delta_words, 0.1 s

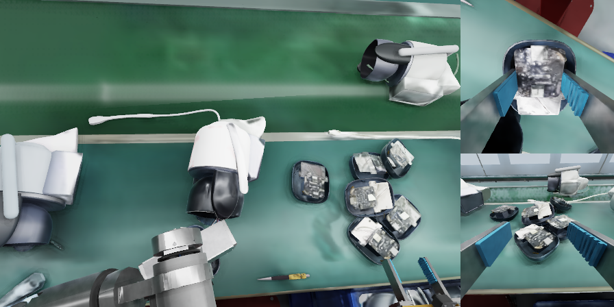R 429 556 -10, -4 33 94, 100 0 4, 74. L -15 586 -1, 4 100 -6, -88 1 -48, 51. Camera 651, 9 92 38, 100 -10 0

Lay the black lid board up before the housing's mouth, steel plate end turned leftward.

R left 3 away 1 L right 26 up 10 near 18 tipnear 1 ccw 15 tipright 1 close 42
